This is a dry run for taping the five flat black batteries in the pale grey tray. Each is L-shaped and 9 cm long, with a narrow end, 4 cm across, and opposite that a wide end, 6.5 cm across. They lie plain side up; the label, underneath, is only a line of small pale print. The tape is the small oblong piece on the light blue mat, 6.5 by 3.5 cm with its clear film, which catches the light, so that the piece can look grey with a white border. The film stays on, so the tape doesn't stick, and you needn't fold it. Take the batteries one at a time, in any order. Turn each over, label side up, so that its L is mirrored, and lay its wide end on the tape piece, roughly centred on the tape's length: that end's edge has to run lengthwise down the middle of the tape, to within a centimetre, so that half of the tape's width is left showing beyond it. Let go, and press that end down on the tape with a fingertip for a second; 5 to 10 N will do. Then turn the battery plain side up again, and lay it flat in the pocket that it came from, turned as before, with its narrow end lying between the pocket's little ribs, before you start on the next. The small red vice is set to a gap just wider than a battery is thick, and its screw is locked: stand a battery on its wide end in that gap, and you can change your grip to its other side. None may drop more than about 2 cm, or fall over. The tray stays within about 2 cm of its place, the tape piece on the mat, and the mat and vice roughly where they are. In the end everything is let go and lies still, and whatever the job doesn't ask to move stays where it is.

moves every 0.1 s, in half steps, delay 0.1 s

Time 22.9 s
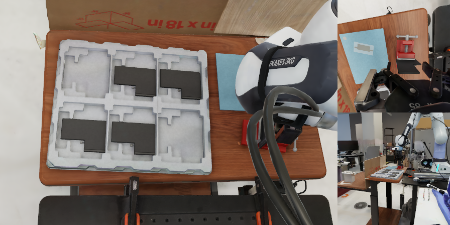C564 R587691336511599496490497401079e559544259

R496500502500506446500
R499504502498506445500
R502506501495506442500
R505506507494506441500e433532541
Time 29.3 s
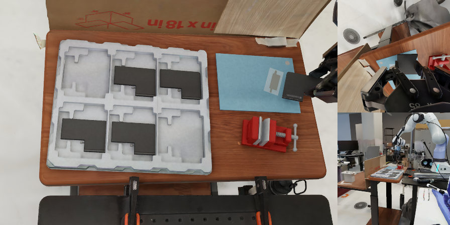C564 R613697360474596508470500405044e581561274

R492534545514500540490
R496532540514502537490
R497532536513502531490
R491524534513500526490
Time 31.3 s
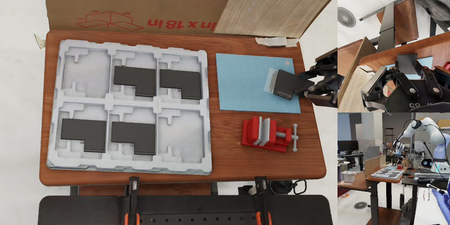C564 R612707365452586516469500405044e593574278

R497496500
R497496497
R498496496
R498496496
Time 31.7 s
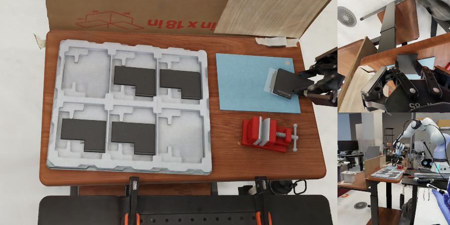C564 R612708366451586516469500405044e594575278

R498496496
R498496496
R500496497
R500496497
R500496497
R500496497500500500514
R500496497500500500514
R500492497500500500514
R501488496500500500507
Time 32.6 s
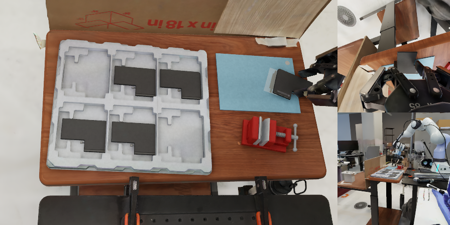C564 R612707366451586516469500405054e593575278

R501480496
R501472493
R490476500
R478486505
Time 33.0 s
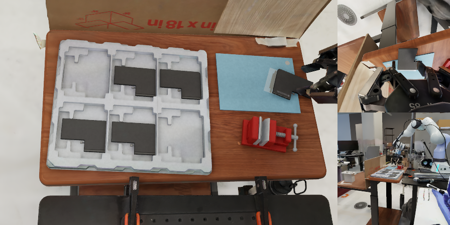C564 R612704367451585516470501405057e593573278

R463498514496500499500
R454508519494502498500
R451514522494502498500
R460516522495502496500
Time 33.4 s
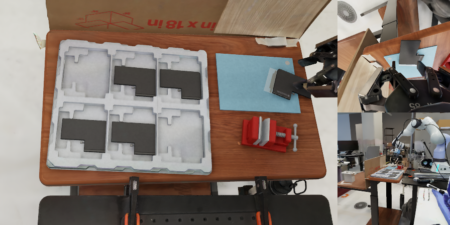C564 R607702370450585515472501404057e591572278

R471516520495504496500
R485518516497504495500
R490520515497506495500
R492520517498506493500
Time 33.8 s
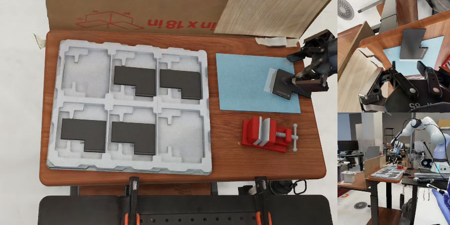C564 R602702371449585514473500404057e589572279

R492522519498506493500
R491524521498506493500
R491526521498504493500
R496526517498504493500
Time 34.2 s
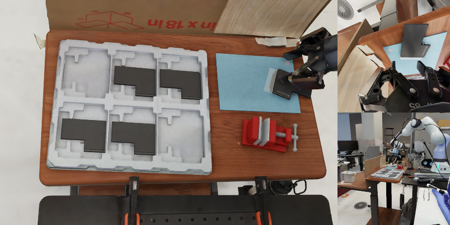C564 R600702372450585514473499404057e588572280

R503526515499506494500
R507526513499506494500
R508526512499506494500
R508526512499506494500
R508524512499506494500
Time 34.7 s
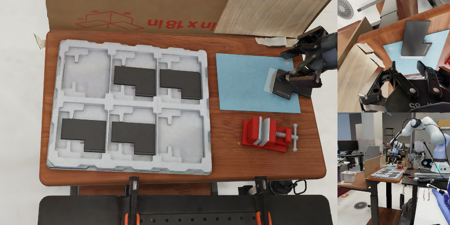C564 R599702373450586514472500404057e588573280

R505522509498504496500
R502516507
R502508507
R503502505
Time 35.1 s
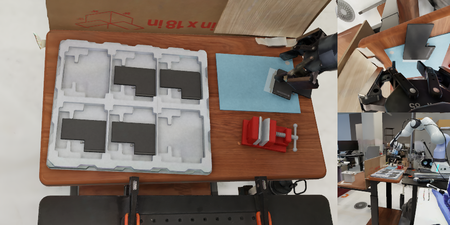C564 R599705374451586515470500405057e588574281

R503498503
hold
hold
R499500494
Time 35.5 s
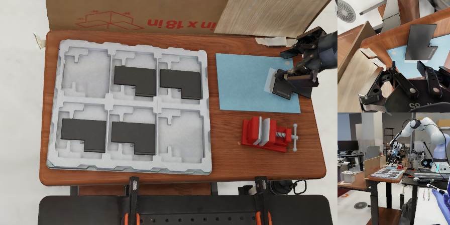C564 R600705375452587515470500405057e588575281

R499500494
R498500496
R498500496
R498500496
R498500496
R499504494
R502508494
R502512494
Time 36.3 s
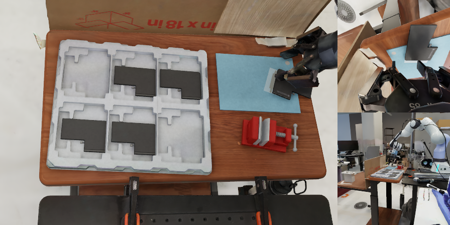C564 R600705375452587514471500404057e588575281

R501516496
R502518494
R504520495
R507520495
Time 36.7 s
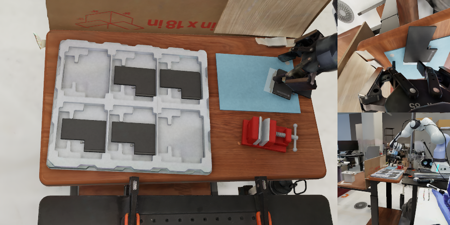C564 R600707374452587514471499404057e588575282

R505524494
R505528491
R505528491
R505528491
R506528492
R506528492
R506528492
R506528492
R506528492
R506528492
R506528492
R506528492
R506528492
R506528492
R506528492
R506528492
R506528492
R504494495
R500460500
R505460497
R509460492
R525466479502500501500
R542474464
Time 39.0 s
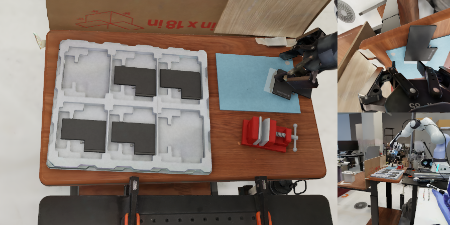C564 R600705375452587514470499405057e589575281

R553480453501500506500
R553482450501498506500
R546482455502496507500
R526480467503494505500
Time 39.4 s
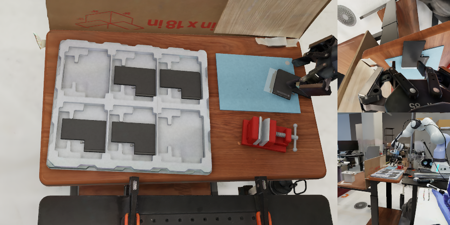C564 R608706370452586515468499405057e592575280

R517482475502494504500
R512484479502494504500
R505484484502494504500
R501488486502494504500
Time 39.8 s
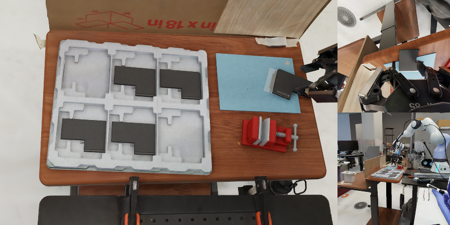C564 R612706367451586516468499405057e594575278

R499494489503494503500
R498500490503494503500
R499504492503494503500
R499506494
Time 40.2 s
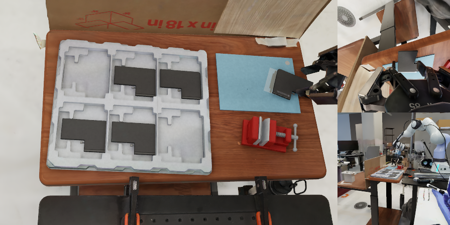C564 R612707366450585515469498405057e594575278

R501504496
R501502498
R504498501
R505494504
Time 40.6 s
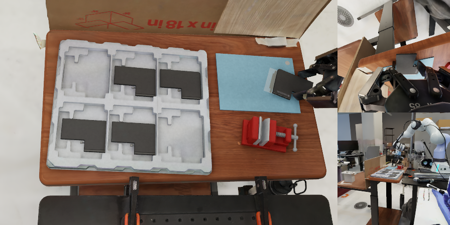C564 R612709365450585514469498405057e595576278

R505494504
R505494504
R505494504
R505494504
R505494504
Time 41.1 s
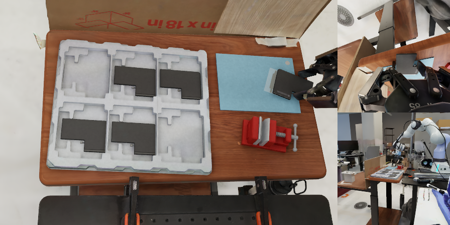C564 R612708366450585514470499405057e595576278

R503494503
R500494503
R497494503
R495494503
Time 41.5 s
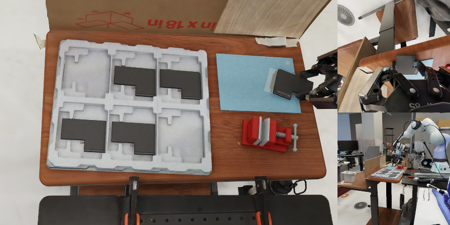C564 R613708365450585515471500404057e595576278

R495496503
R495496503
R496496502
R494496501
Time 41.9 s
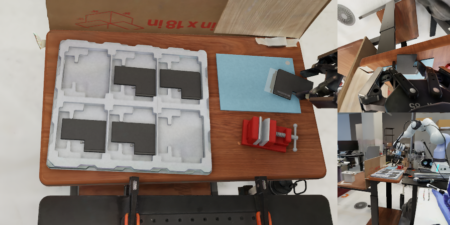C564 R613708366450585516470500404057e595576278

R494498501
R496498499
hold
hold
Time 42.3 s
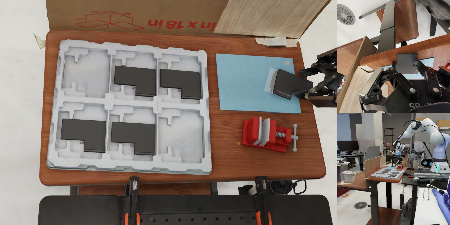C564 R612708366449585516470500404057e595576278

hold
hold
R500498500498500499460
R500498500498500499460
R501498498498500499460
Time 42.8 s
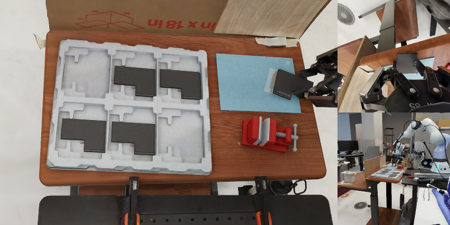C564 R612708366449585515471500404049e595576278

R501498498498502499460
R503498497498502499460
R503498497498502499460
R503494497498502499460
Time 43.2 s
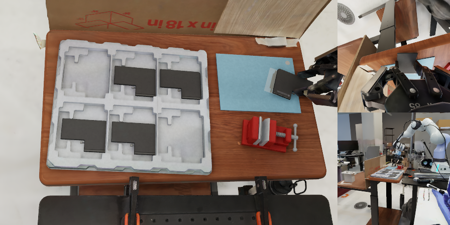C564 R612708366449585515471500404044e595576278

R503490497
R503478497
R503468497497500495490
R499452494493500479490
R496440489489498466490
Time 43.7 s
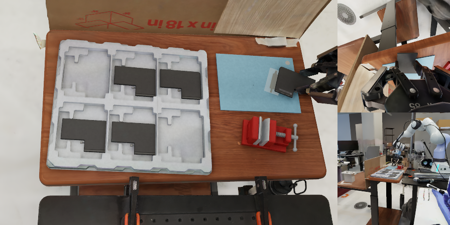C564 R613706367450585516470501404043e593574278

R489426478486496453490
R481418469487496443490
R474414456486496440490
R468414444488498439490
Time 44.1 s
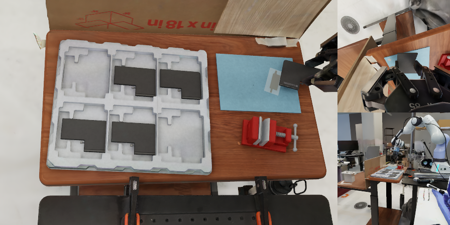C564 R612696367468594510473501404043e584565277

R461422433488498439490
R456430427490498438490
R453446424492496440490
R450456424492496443490
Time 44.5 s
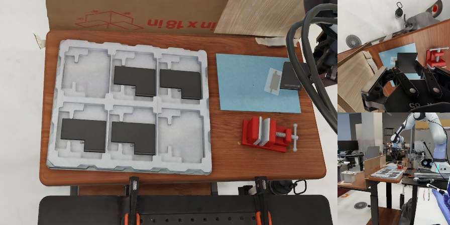C564 R606684361497600501475500403043e569553270

R449472429494494444490
R450482434494494444490
R449490439495494445490
R448494443495494445490
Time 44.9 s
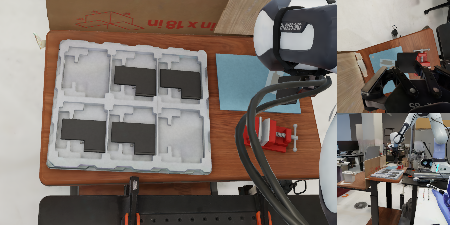C564 R599680351526596494478500403043e557546263

R449496442495494445490
R452492441493494445490
R457490448493492445490
R462488454493492445490
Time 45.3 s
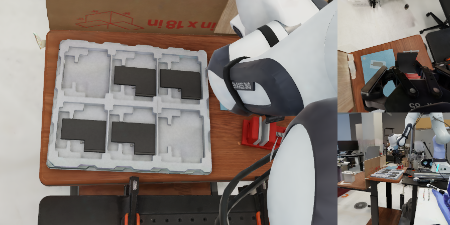C564 R591680342552585490480501402043e549545261

R476490473497494459490
R485494483497494459490
R493496487493492454490
R501498493493492448490
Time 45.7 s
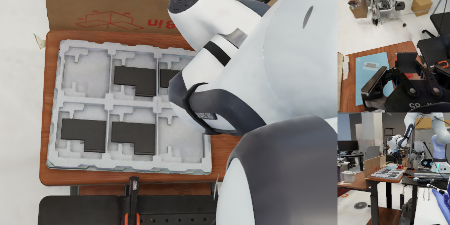C564 R586678336569571488482500402043e542545261

R497502503493492445490
R497504516494492457490
R500506523498492468490
R503510528501492480490
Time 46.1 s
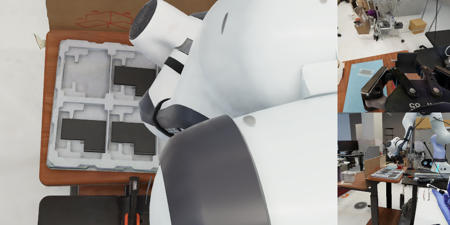C564 R585678332583554486484499401043e535549264

R506510525502494488490
R505514522502494491490
R504516521502494494490
R503520518502494494490
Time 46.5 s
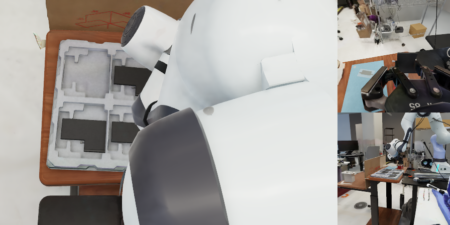C564 R585679333585550486484499401043e532552267

R502520520502494494490
R502522520504494495490
R499524520503494497490
R498520522503494497490
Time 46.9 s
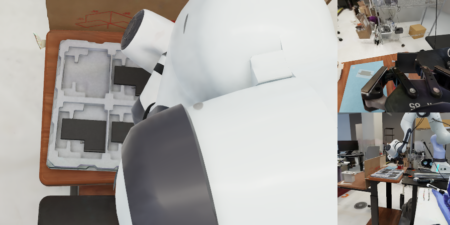C564 R586681333586549485484499401043e531554268

R498518522503494497490
R497516520504494498490
R497514520503494500490e507508513
R495514519503494500490
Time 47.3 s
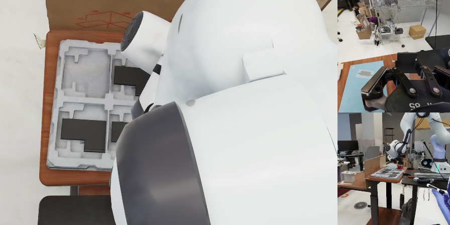C564 R586682333586548485484499401043e530554269

R497512520503494500490
R499510517
R501508511
R501506506
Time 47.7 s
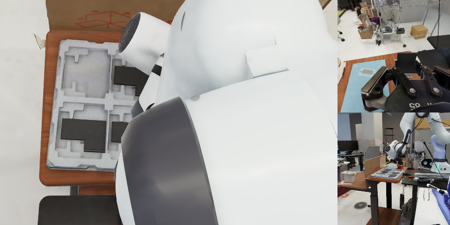C564 R586683335587548488486500401043e531555270

R500504503
hold
hold
hold
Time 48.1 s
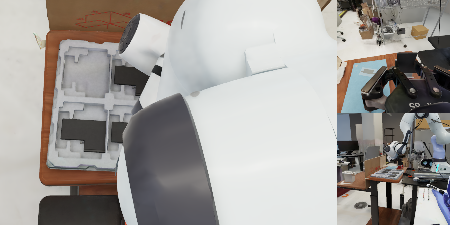C564 R586683336587548488486500401043e531556271

R498502499
R498504499
R498512499
R497518497503500500490
R500524497
R500526497
R501526498
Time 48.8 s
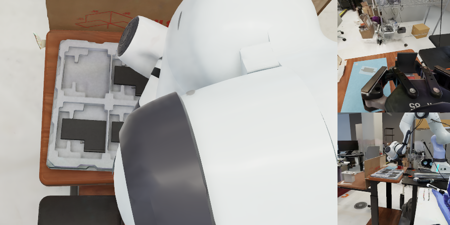C564 R585685336587549489487501401043e531556271

R500518500
R500516503
R500516503
R500514503
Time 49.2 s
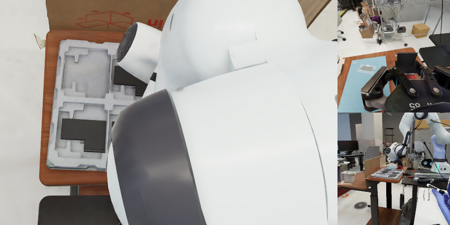C564 R585688335587549489487501401043e530558273

R502514501
R502512501
R502508501
R500504500
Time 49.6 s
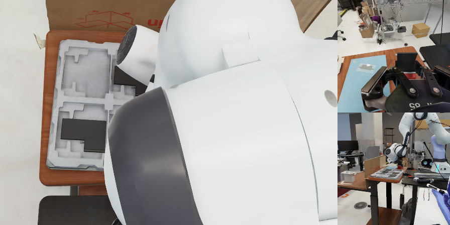C564 R585690335587549489487501401043e529559274

hold
hold
hold
R500500500498500499535
R500500500498500499535
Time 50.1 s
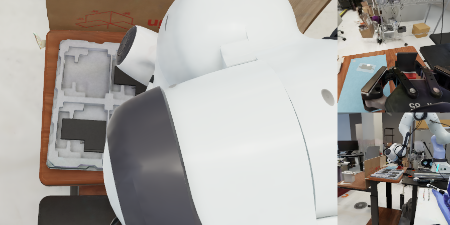C564 R585690335587549489487501401043e529560274

R500500500499500502535
R500500500499500504527
R501500498501500518519
R500500497502500532510
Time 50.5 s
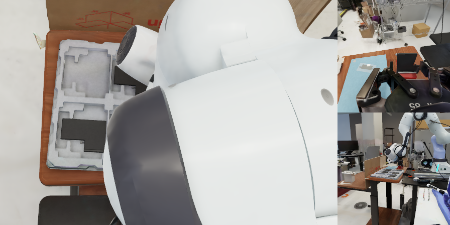C564 R585691336587549489487502401073e530559274

R499496494502500548500
R500488487503500557500
R496484479503500564500
R493482474503500567500
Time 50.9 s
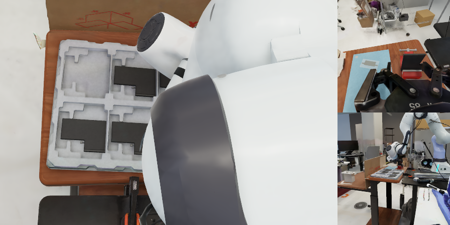C564 R587693339576564491487502401079e536555272

R488486470505500568500
R485490470506498566500
R481492472504498565500
R480494474506496563500
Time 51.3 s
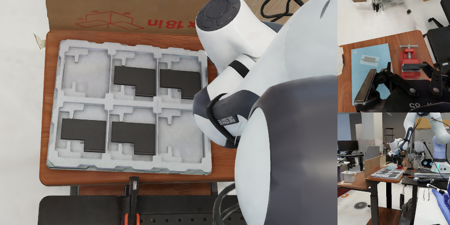C564 R588692338550586494486501401079e549548265

R479494478506496563500
R482494481507496562500
R485494483508496563500
R487494484510496562500
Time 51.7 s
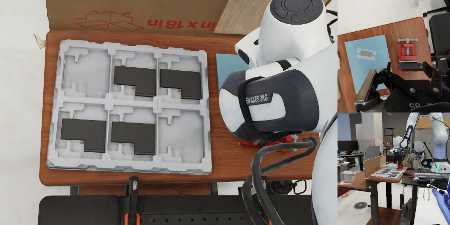C564 R588693337525597495485499401079e557545261

R488492486511494560500
R489492488512494558500
R489492488511494557500
R488492490511494557500
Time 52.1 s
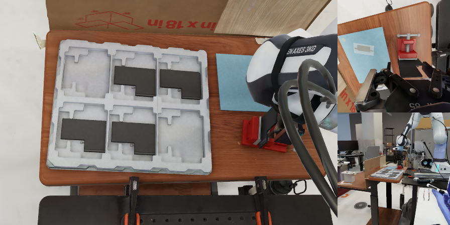C564 R588693336495600500485499401079e565544259

R487492494509494559500
R486494502511494560500
R487500507510494562500
R487506510510494562500
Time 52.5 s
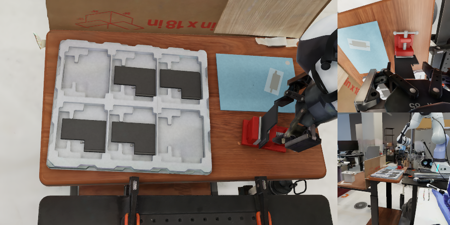C564 R588691334468595503486499401079e572545258

R486510514511494563500
R485512516511496563500
R485510519512496556500
R487508520511498547500
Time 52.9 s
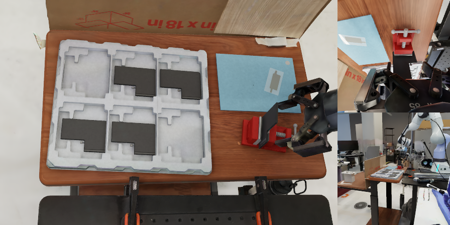C564 R588692333443582505487497401079e582550261

R485504522509498530500
R482500522508498519500
R479496519508498512500e515512504
R479492517508498509500
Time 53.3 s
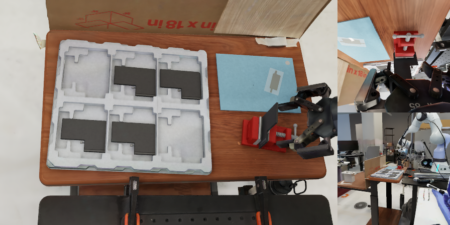C564 R588694334432573506487497401079e589555263

R483490512507498508500
R489494507505498507500
R491496505503498505500
R492498504
